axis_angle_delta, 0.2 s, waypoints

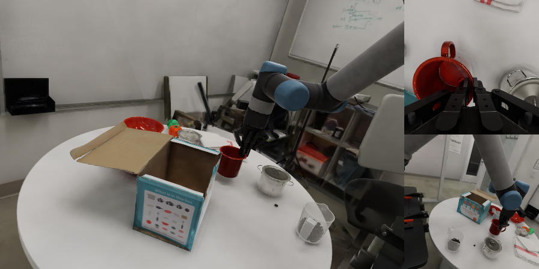R 639 -225 114, 2 3 -100, -53 -85 -3, 6. Camera 237 520 506, 57 -71 -40, -70 -68 22

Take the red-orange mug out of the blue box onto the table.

position: -0.1 0.0 -0.2; rotation: 0.03 0.01 -1.00 0.2; gripper: 0.0
